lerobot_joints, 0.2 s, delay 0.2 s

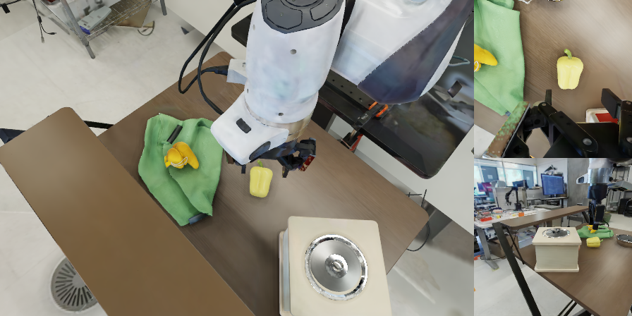R joints 13 32 -4 -116 5 149 -36, 592 95 102, 1 1 -100, -66 75 1, 70. Camera 793 226 618, -31 -31 -90, -74 68 2
{"j1.pos": 12.9, "j2.pos": 31.9, "j3.pos": -4.0, "j4.pos": -116.5, "j5.pos": 4.5, "j6.pos": 149.2, "j7.pos": -35.9, "grip.pos": 79}

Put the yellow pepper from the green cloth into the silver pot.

{"j1.pos": 12.8, "j2.pos": 32.7, "j3.pos": -4.3, "j4.pos": -115.9, "j5.pos": 3.6, "j6.pos": 148.4, "j7.pos": -35.3, "grip.pos": 79}
